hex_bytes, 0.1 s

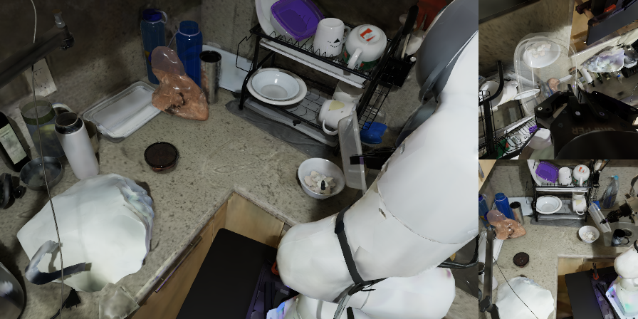R 360 624 563, -78 53 32, -56 -38 -73, 14. Camera 855, 7 76 65, 100 -9 0

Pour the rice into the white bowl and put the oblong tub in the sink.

8AD7F67C78668C4799FFF
